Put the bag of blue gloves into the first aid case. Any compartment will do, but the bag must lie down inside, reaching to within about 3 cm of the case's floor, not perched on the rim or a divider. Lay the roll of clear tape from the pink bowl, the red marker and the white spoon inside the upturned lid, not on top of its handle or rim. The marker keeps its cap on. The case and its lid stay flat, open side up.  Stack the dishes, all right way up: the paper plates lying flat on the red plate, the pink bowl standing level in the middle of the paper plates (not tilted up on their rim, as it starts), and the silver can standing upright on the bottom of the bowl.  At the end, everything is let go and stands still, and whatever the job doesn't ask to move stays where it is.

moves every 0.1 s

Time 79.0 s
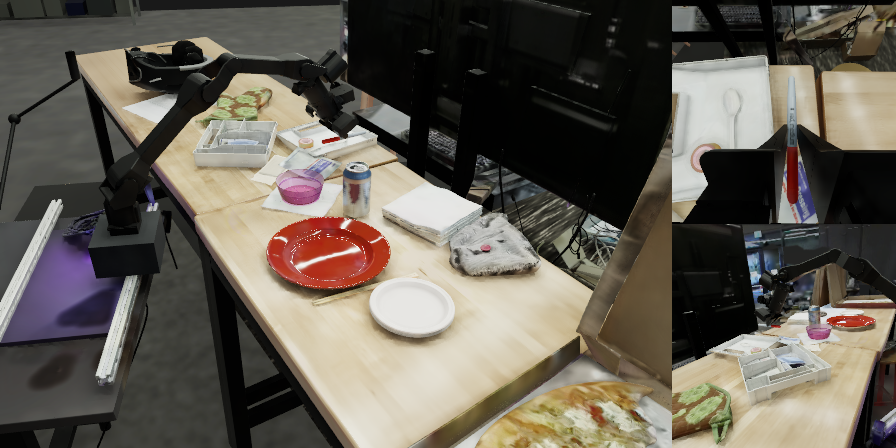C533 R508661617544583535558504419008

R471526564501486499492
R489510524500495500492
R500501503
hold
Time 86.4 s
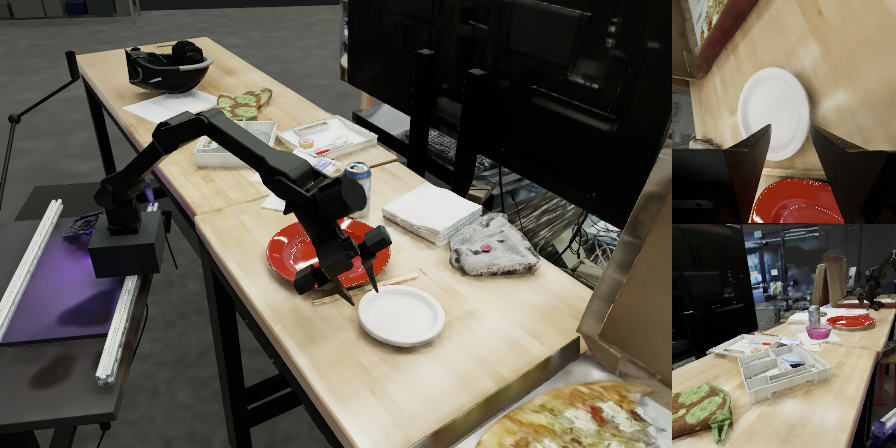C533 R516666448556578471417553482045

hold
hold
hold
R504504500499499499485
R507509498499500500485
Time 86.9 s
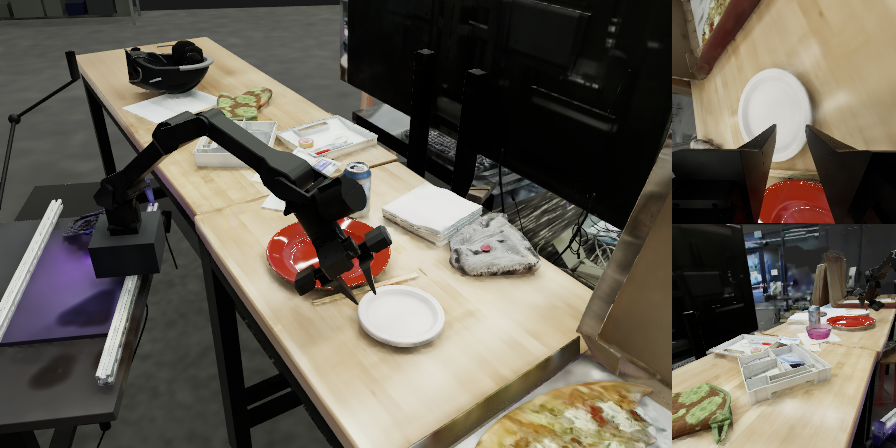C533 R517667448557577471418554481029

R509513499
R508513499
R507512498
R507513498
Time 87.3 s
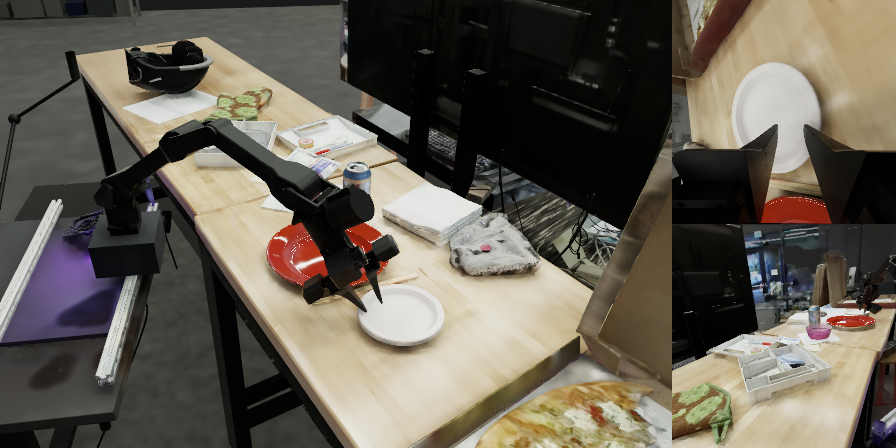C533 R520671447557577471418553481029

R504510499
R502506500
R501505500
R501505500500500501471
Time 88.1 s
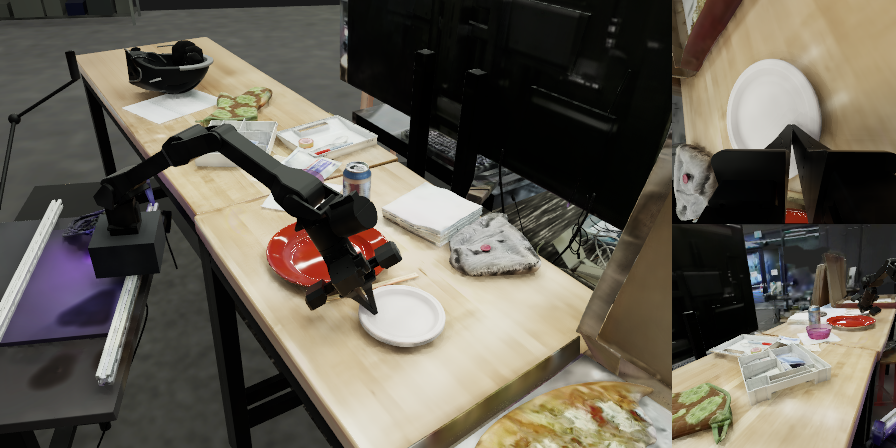C533 R521674447556577471417553481000

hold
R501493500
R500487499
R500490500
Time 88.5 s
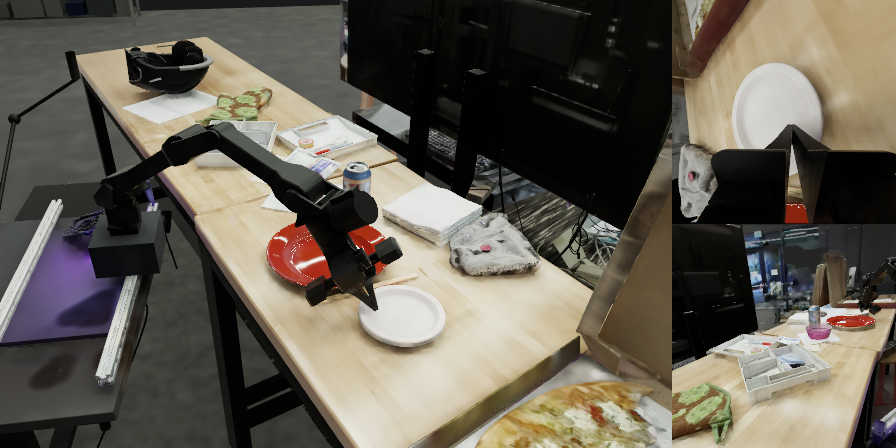C533 R521672447556577471417553481000

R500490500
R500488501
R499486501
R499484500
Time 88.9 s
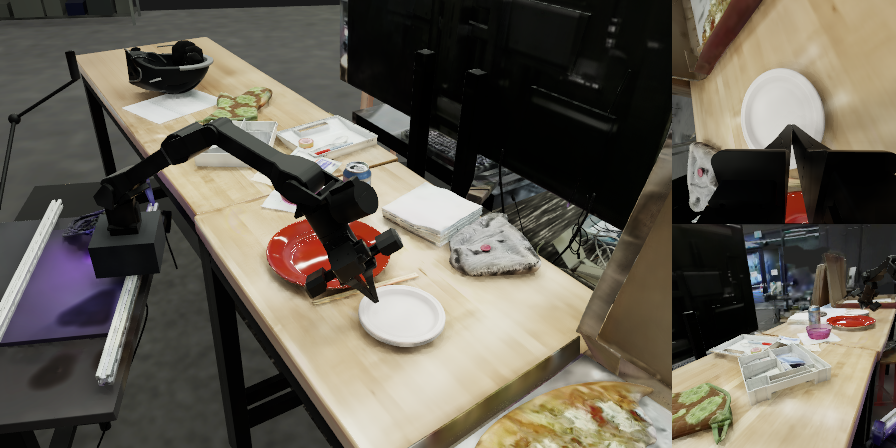C533 R521666447556577471417553481000

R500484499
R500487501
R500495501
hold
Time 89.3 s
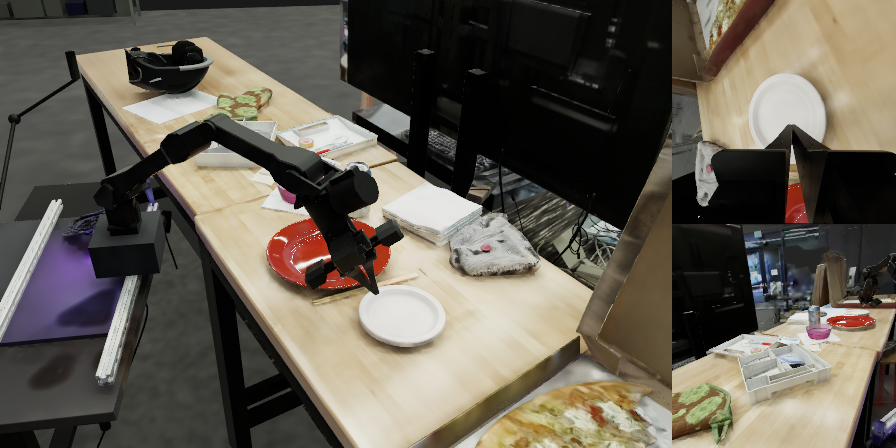C533 R521662447556577471417553481000

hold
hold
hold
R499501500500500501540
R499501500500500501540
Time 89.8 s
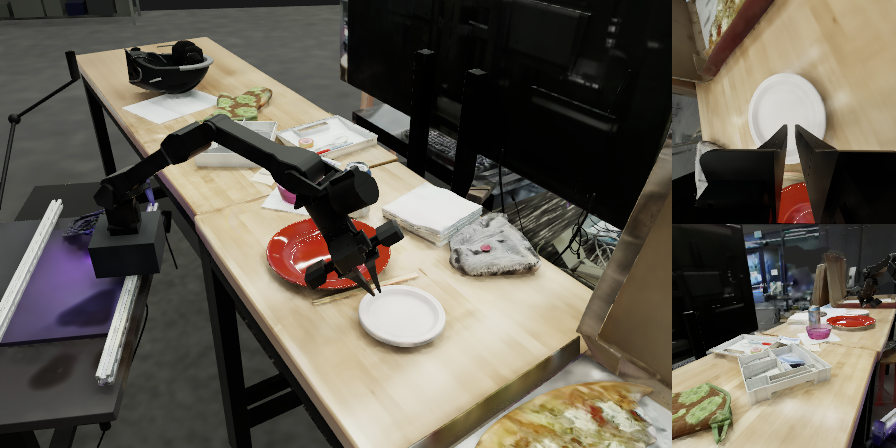C533 R521663447556577471417553481008

R500499499500500500536
R501499500500500499514
hold
hold
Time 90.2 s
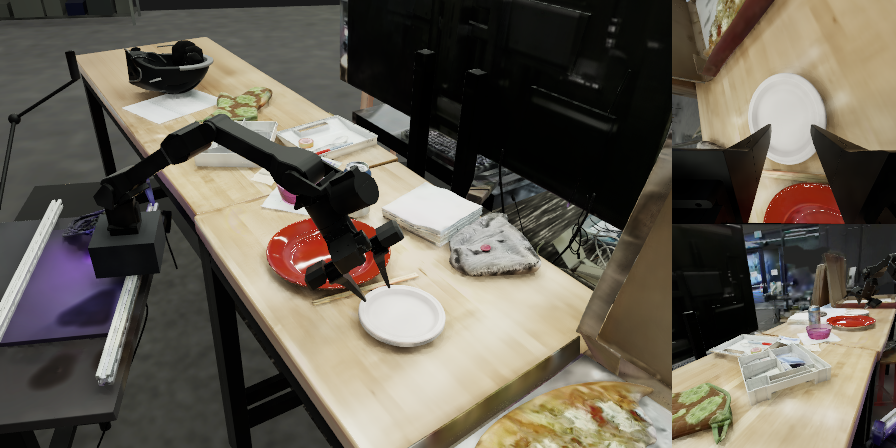C533 R521663447556577471417553481045

hold
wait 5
R495504498501501501485
R490507496503502501485
R488509496504503501500
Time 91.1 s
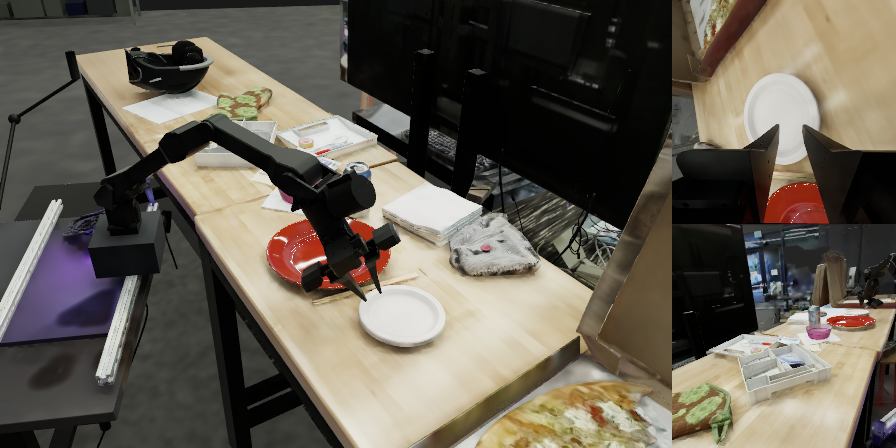C533 R519664446555578471417553484029

R487509496503503501500
R488509496503503501500
R489508496503503500500
R488509496504504500500
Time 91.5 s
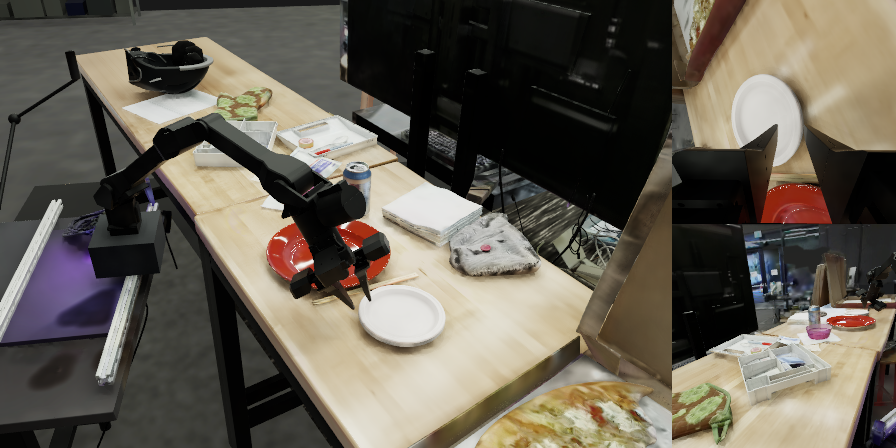C533 R514668445553580472416553490029

R493506498502502501500
R500507499
R507509499
R506510499
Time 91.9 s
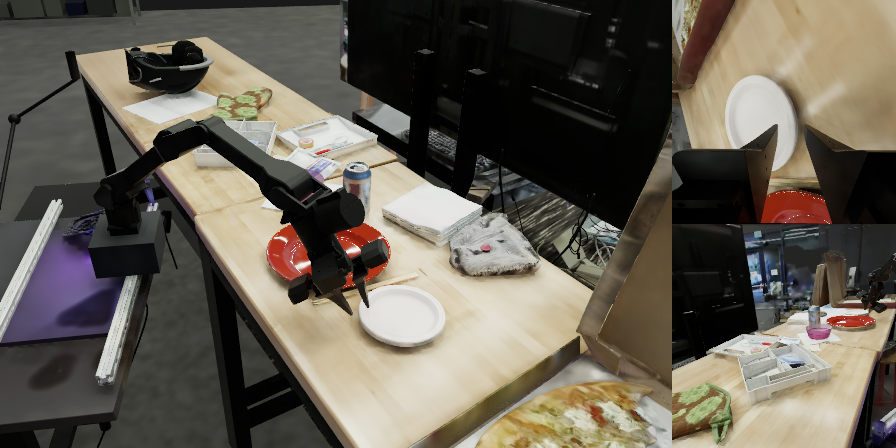C533 R514671444552581473415552492029

R505510498
R505510498
R504508499
R502504499
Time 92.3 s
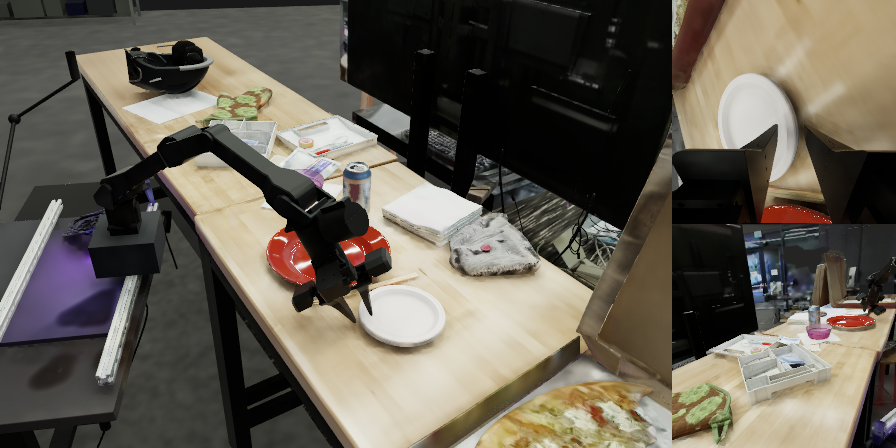C533 R515674444552581473415552492029

R502501500500500499470
R501500500500500499470
R500500501500500500485
R500500500500500501489
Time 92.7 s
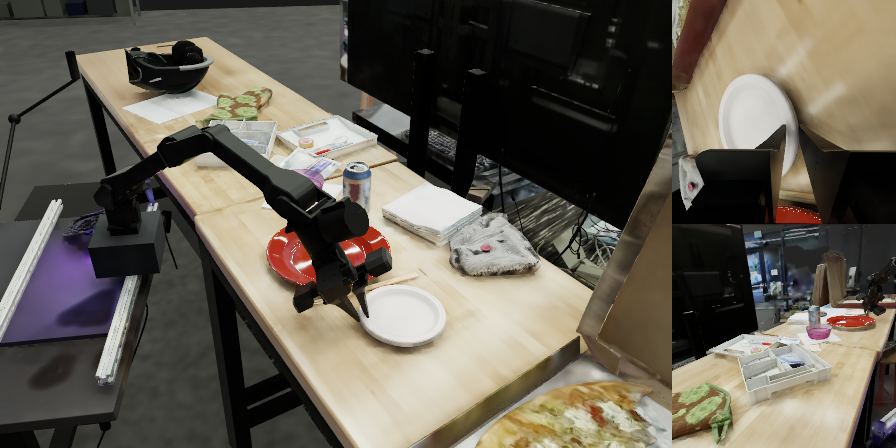C533 R516674444553581473415553492011

R500500500500500500489
R500501500500500500489
R500495501
R500488501
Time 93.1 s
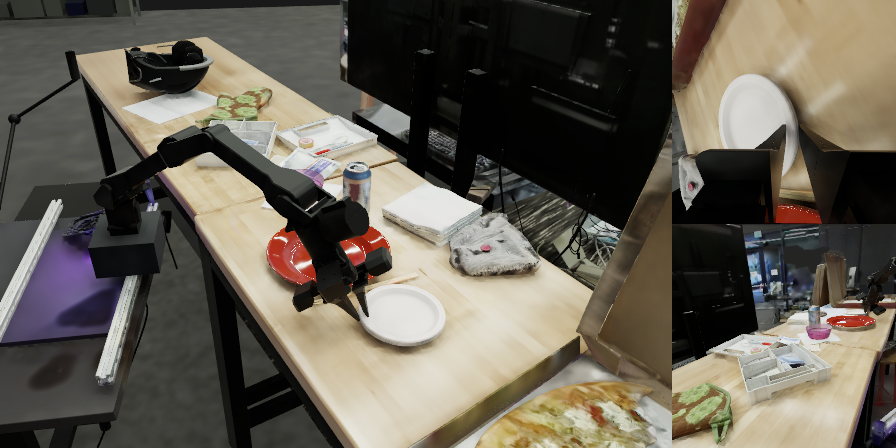C533 R516673444552581473415552492011

R500490500
R500488500
R499487500
R498484501
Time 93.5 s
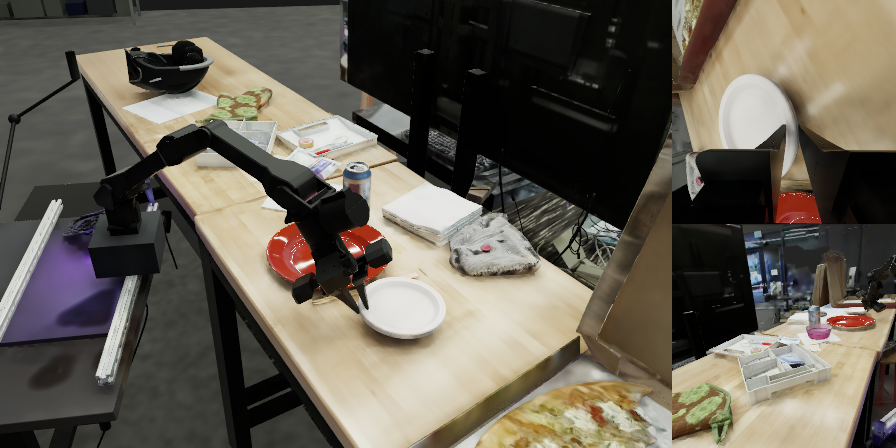C533 R515669444552581473415552492011

R498483501
R499484502
R499486500
R499493499
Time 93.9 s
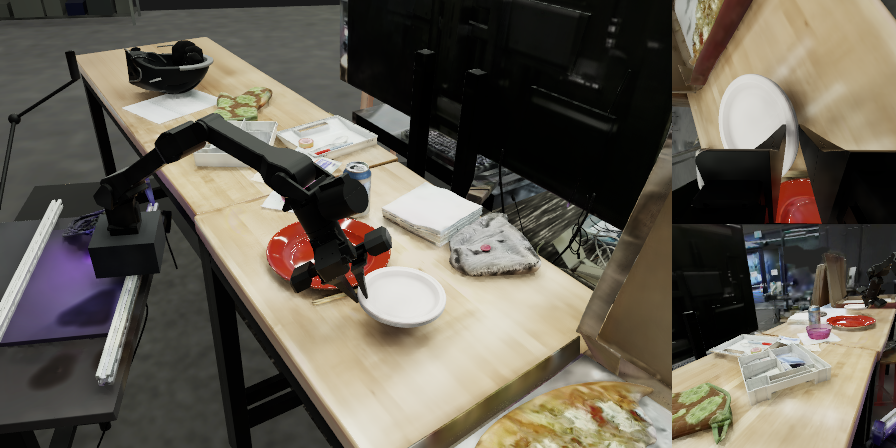C533 R515664444552581473415552492011

R500497500
hold
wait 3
R499499501
R497499505500498500490
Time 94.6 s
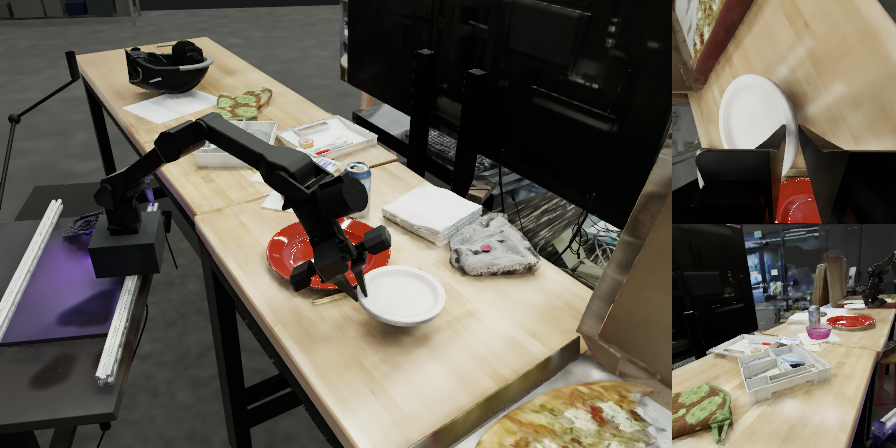C533 R514663445552581473415552492011

R494499511500494501490
R491498517500491501490
R488497523501489500490
R483499527501488501490
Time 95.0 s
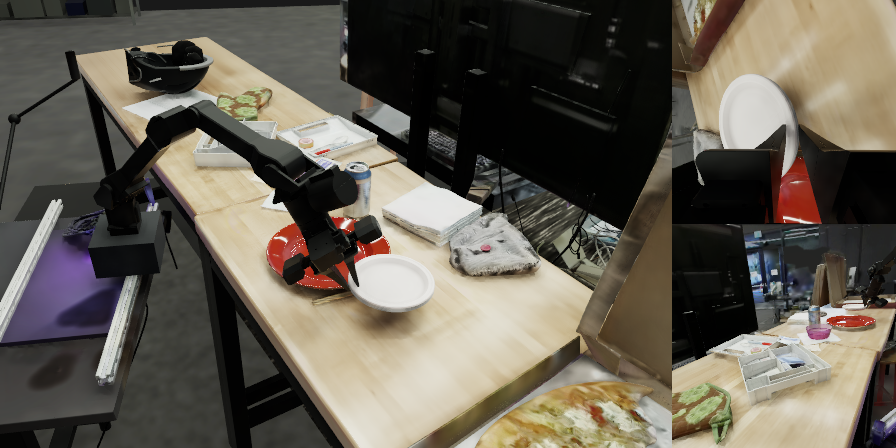C533 R511662452555581481416552482011

R480499531500486500490
R476502534500485500490
R473502536500485500490
R471503536501486500490
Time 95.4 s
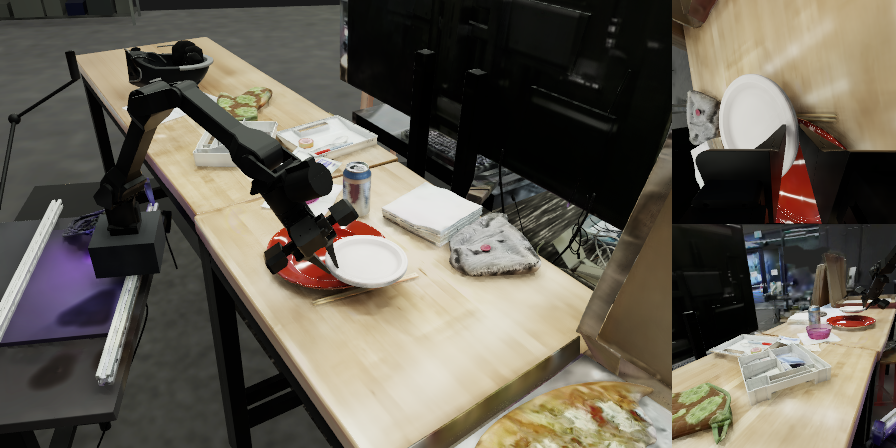C533 R501662465557582492422552466011

R471505535501486499490
R471505533500487499490
R473505530500488499490
R476505525500490499490
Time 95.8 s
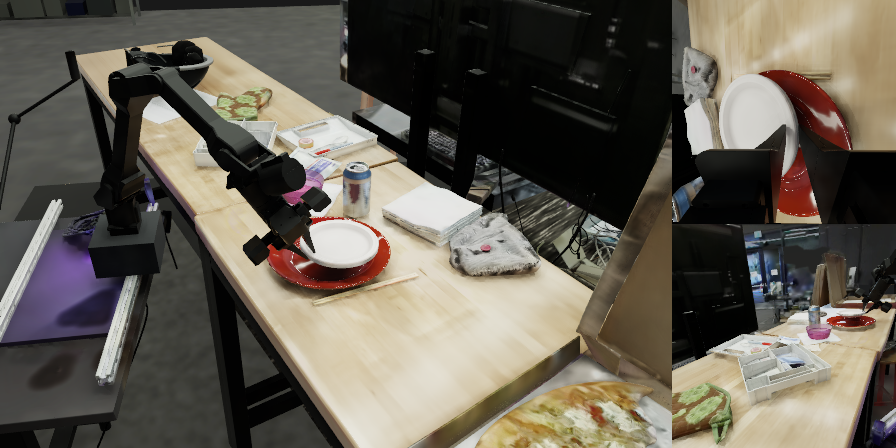C533 R490664478559581503430553453011

R482504519500493499490
R489503511500496499490
R495501504
hold
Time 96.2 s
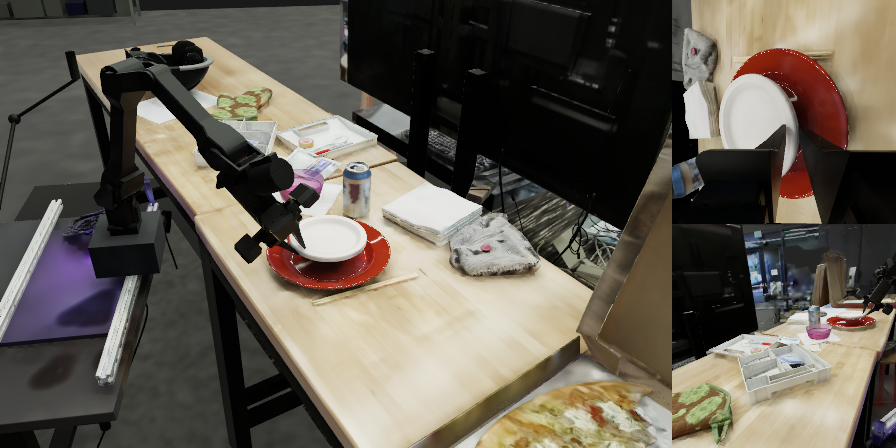C533 R486664482560580507433554450011

hold
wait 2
R500506501
R501512501
R501515501
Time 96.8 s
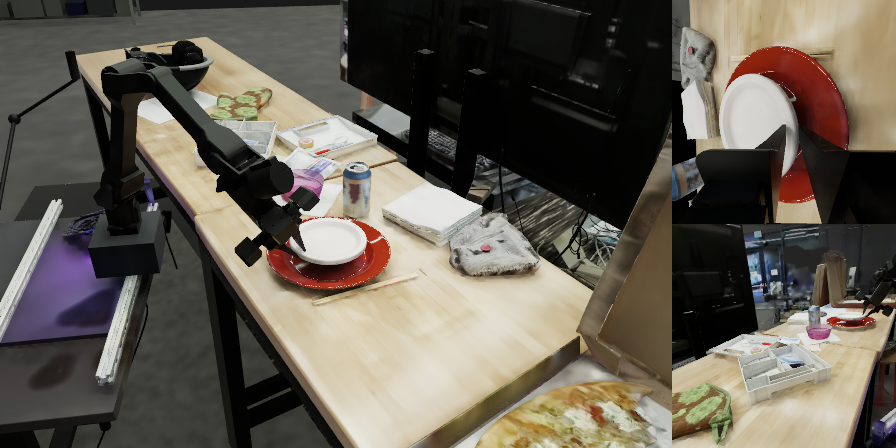C533 R486667482560580506433554450011

R500512501
R500512500
R501513500
R500511500
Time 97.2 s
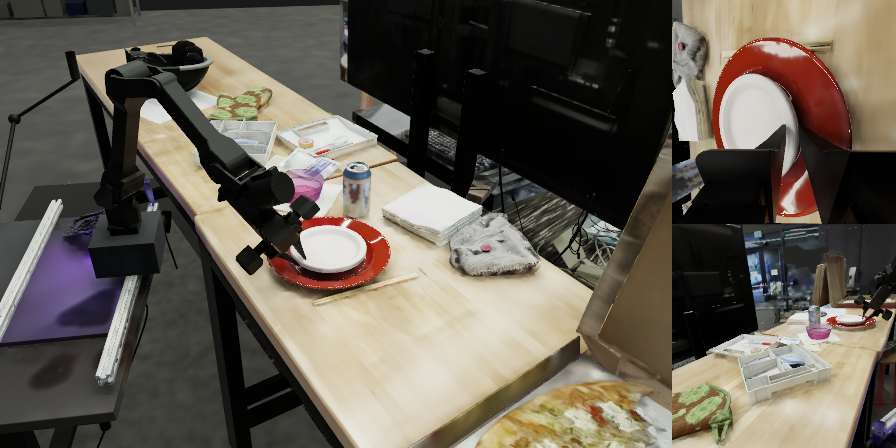C533 R487672482560580507433554449011

R500506500
R500503500
R500501501500500500509
R501500501
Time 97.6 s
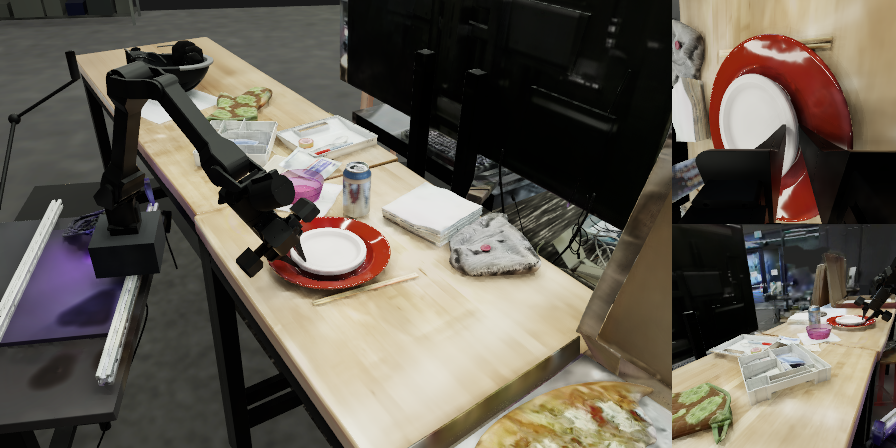C533 R487673482560580507433554449012

R501500501500500500514
R501499500500500500508
R500495500
R498492499
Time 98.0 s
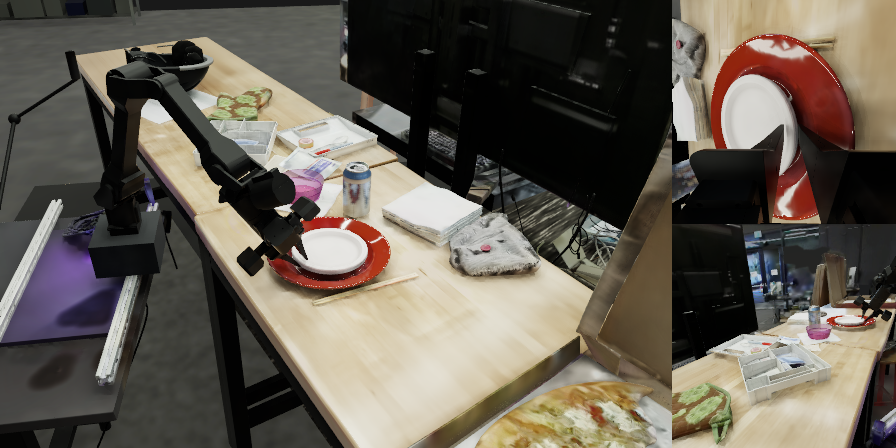C533 R487672482560580507433554449018

R496488498
R494487497
R494486497
R495489497
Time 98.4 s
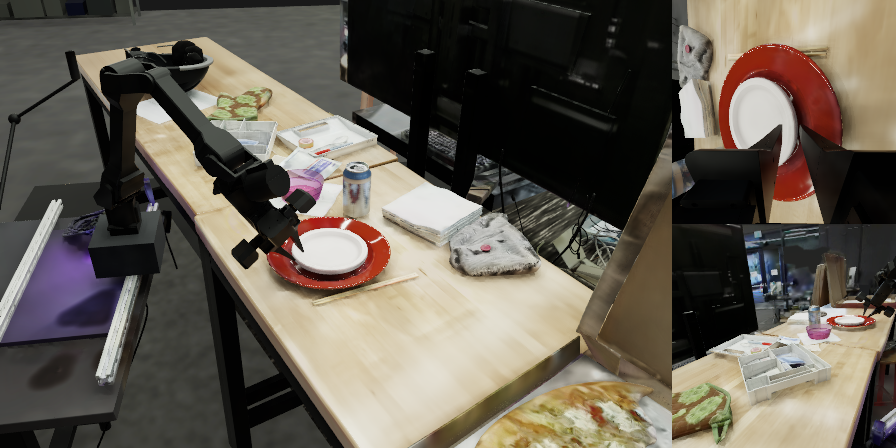C533 R485667481560580507433554449019

R497488498500501500525
R499486500500501500525
R500485501500500500513
R500491500
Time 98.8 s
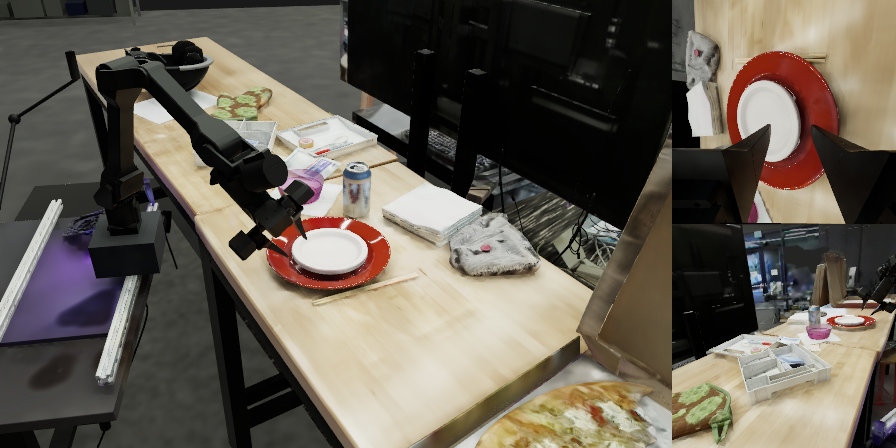C533 R484662481560580507433554450045

R500497499
hold
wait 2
R502500507499496501500
R508502527497487504500
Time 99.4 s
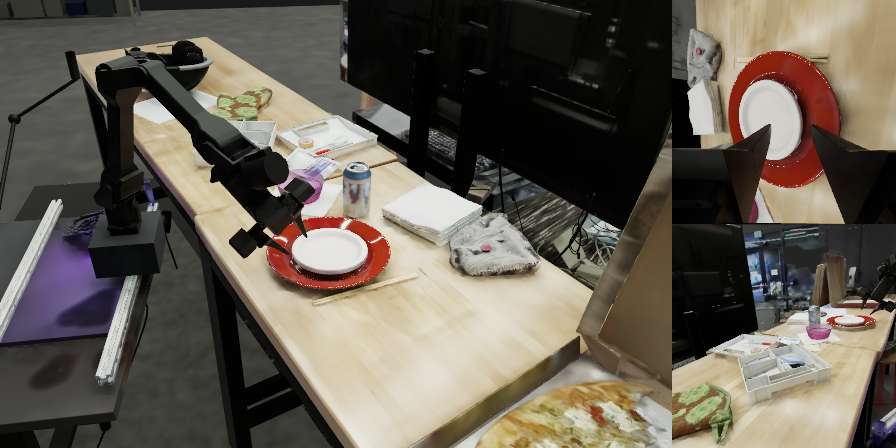C533 R485661483559581508434553447045

R513503552495474506500
R514504573493463508500
R508504586492456508500
R500503593492452508500
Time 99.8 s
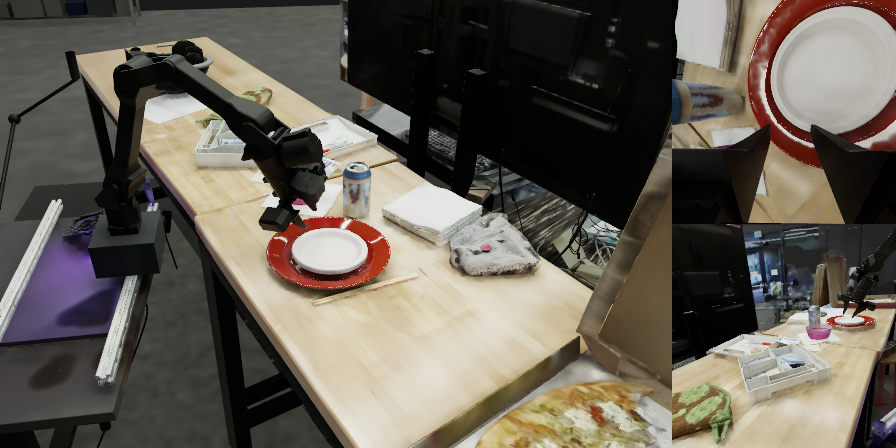C533 R490662513540587527467542415045

R492502589492452507500
R486501578493457506500
R485500560495466505500
R489499536497479503500
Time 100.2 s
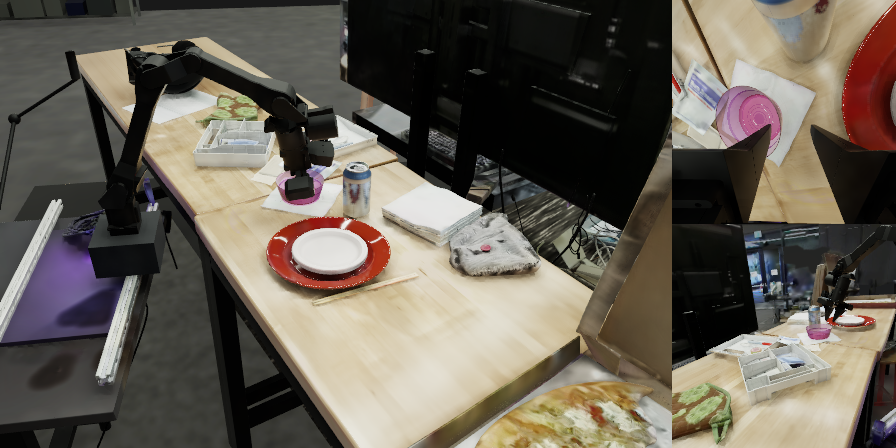C533 R486662543515592536515534407045

R496499513499492501500
R500500502
hold
hold
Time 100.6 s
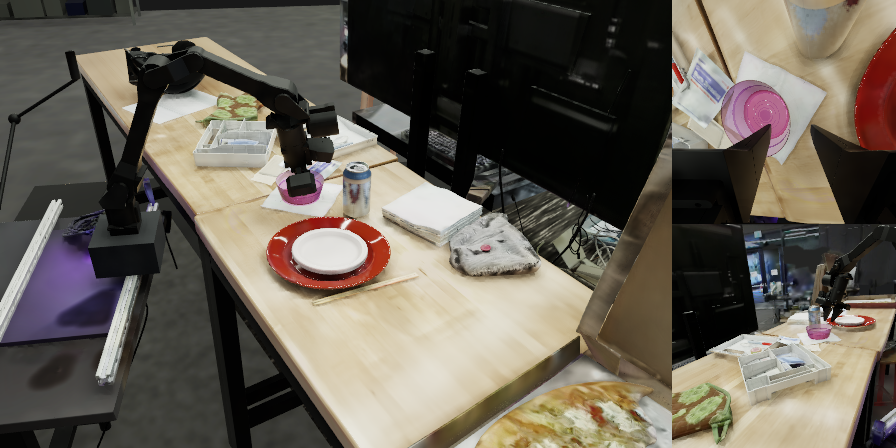C533 R486662544513592536518534408045

hold
R500506502500500500477
R500512504500499500477
R500511503500500500490
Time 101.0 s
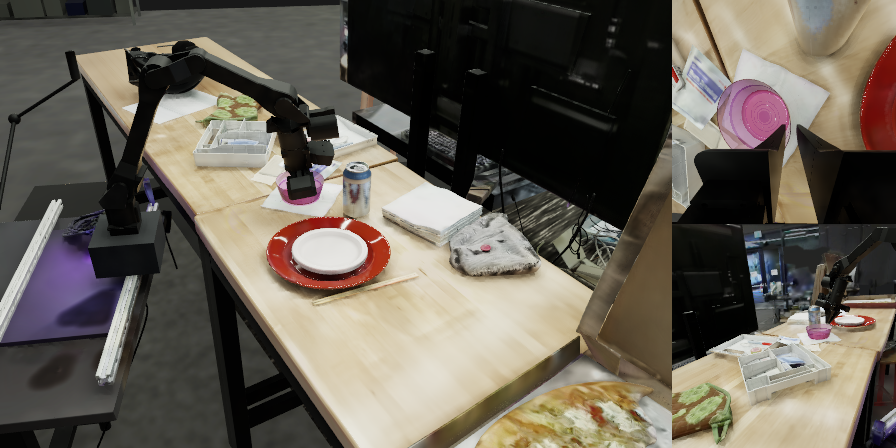C533 R486665545513592536519534408018

R499510503500500500509
R500510503
R500509502
R500508502
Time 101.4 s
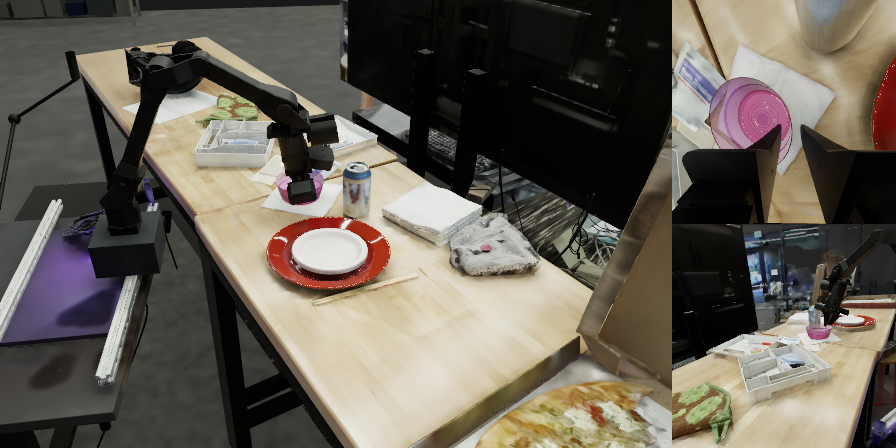C533 R486669546513592536519534408021

R500508502
R500508503
R500505502
R500503500
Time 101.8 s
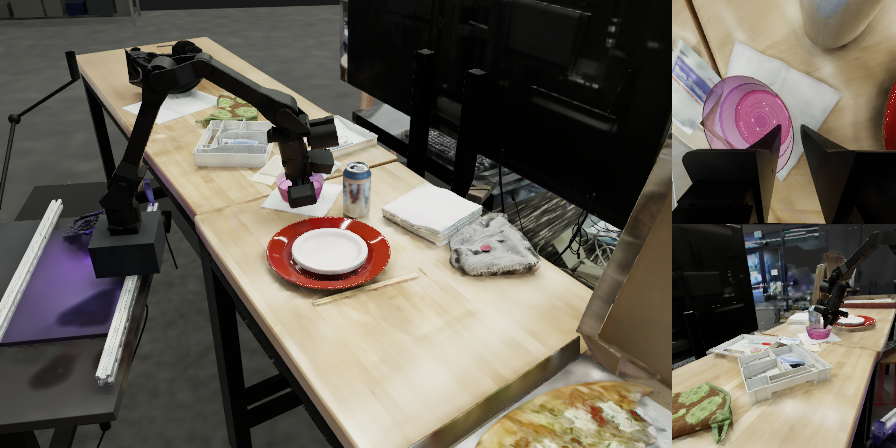C533 R486671547513592536519534408021

R500502500500500501478
R500501500500500501478
R501500500500500500492
hold
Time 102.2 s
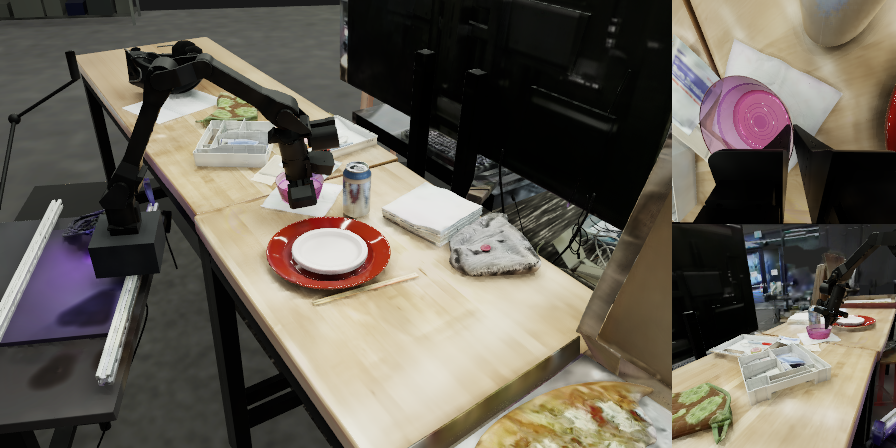C533 R486672547512592536519534408002

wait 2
R499494500
R500488500
R500490500
R501490500
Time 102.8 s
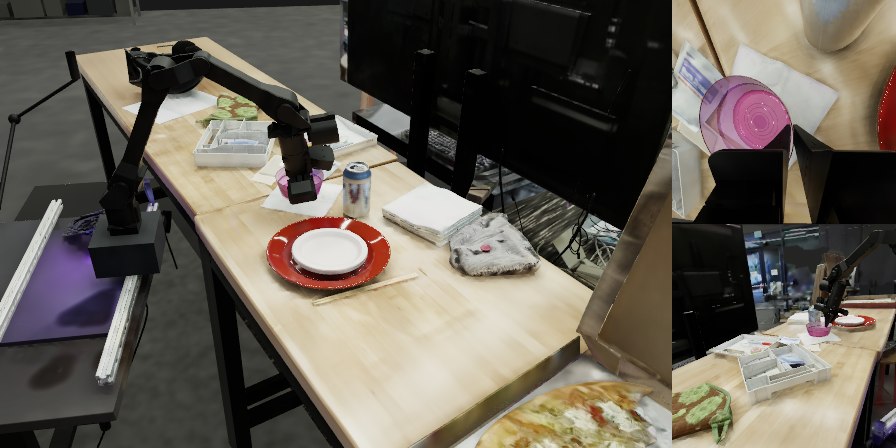C533 R486669547512592536519534408002

R500488500
R500489500
R500495500
hold
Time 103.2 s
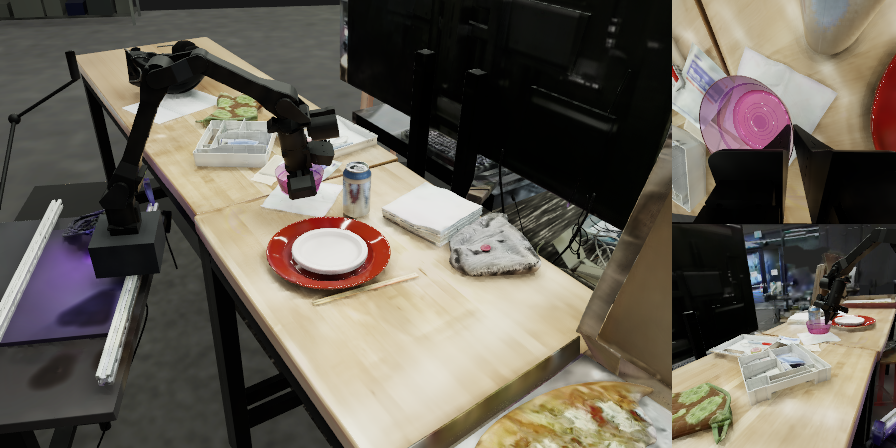C533 R486666547512592536519534408002

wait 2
R500496485500507500498
R498491453499522501498
R493487428499535501498
R491490437499531501498
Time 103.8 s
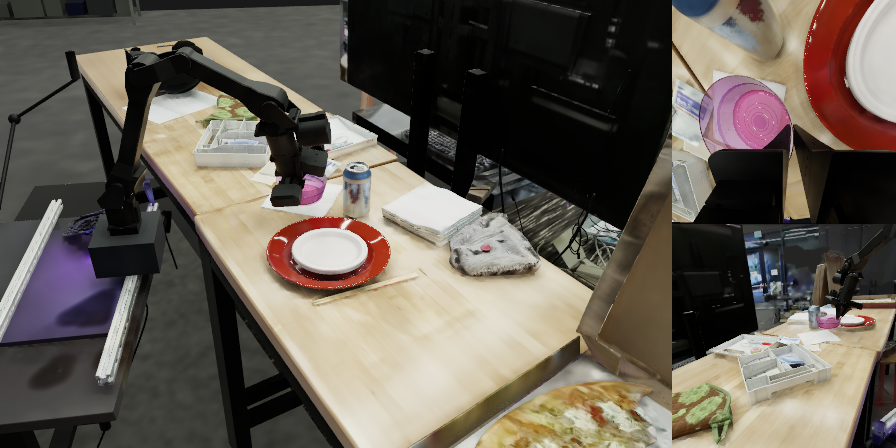C533 R484662528522593529488532406002

R494496471500514500498
R499499495
hold
hold
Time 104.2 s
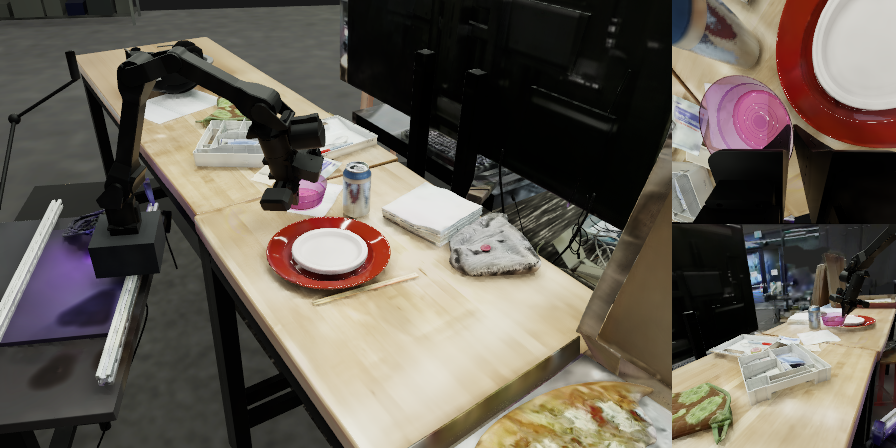C533 R483661524524593528481532407002

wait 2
R510499478499511500498
R528497427499534500498
R534498382500552500498
R522499393500546499498
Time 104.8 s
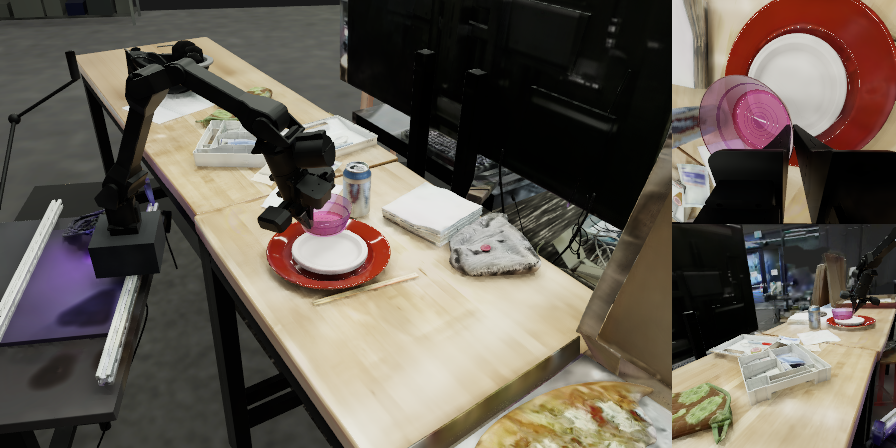C533 R491661492534593512441532426002

R507500448501522500498
R502500491501504500498
R500501502
hold
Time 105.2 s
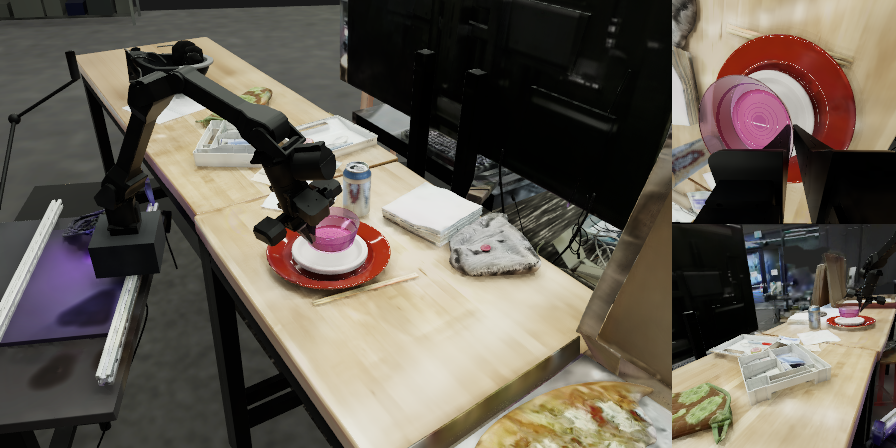C533 R492661485535593509433532433002

hold
hold
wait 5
R500505501
R500510500499500501498
